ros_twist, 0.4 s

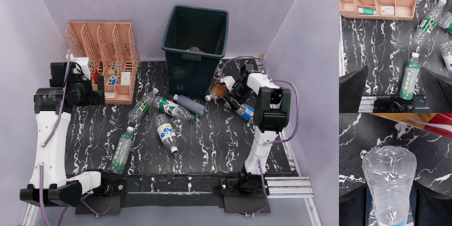R 411 -332 31, 18 19 -97, 75 -66 0, 53. L 266 307 315, 70 1 -71, 1 -100 0, 88. Camera -178 13 947, 51 0 -86, 0 -100 0

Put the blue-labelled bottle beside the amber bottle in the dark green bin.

right_twist: {linear: {x: -0.019, y: -0.005, z: 0.088}, angular: {x: 0.02, y: 0.05, z: -0.10}}
right_gripper: {position: 0.012}
left_twist: {linear: {x: 0.024, y: -0.047, z: -0.038}, angular: {x: -0.28, y: 0.23, z: 0.27}}
left_gripper: {position: 0.089}
